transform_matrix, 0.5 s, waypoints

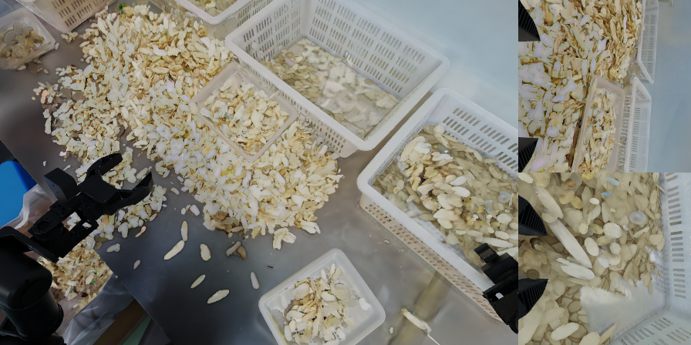R 563 -615 168, 51 -30 -81, -50 -86 0, 46. L 471 227 186, 95 -14 -29, -14 -99 2, 94. Camera 312 -155 815, 36 15 -92, 38 -93 0
right matrix: 0.700 -0.503 0.507 0.563 -0.405 -0.864 -0.298 -0.615 0.588 0.003 -0.809 0.168; gripper: 0.046
left matrix: 0.288 -0.144 0.947 0.471 -0.020 -0.989 -0.144 0.227 0.957 0.022 -0.288 0.186; gripper: 0.094

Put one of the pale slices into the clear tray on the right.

right matrix: 0.700 -0.500 0.510 0.513 -0.404 -0.866 -0.294 -0.585 0.589 -0.001 -0.808 0.236; gripper: 0.049
